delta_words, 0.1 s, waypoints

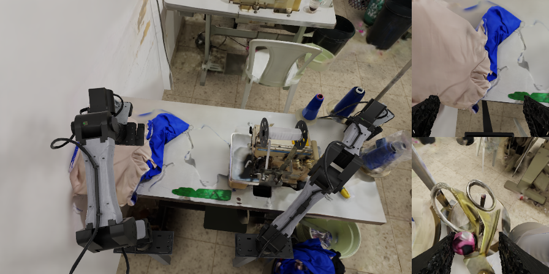R 707 837 572, 71 60 36, 44 1 -90, 48. L -236 679 415, 2 90 44, 100 -1 -2, 94. Camera 988, 2 85 52, 100 -3 0

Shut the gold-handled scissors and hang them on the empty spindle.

R left 2 down 20 near 2 tipnear 2 ccw 2 tipleft 2 close 7 L right 0
